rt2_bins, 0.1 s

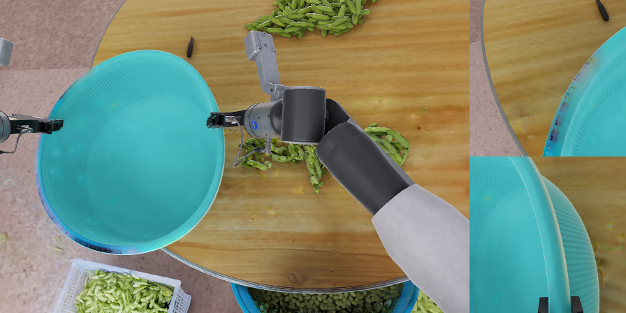R 597 217 169, 35 67 -65, 24 -74 -63, 18. L 607 571 171, 57 -8 -82, -19 -98 -4, 22. Camera 152 9 857, 47 21 -86, 10 -98 -19

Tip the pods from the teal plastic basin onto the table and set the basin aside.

0 132 128 125 129 129 124 255 132 128 125 128 128 129 255
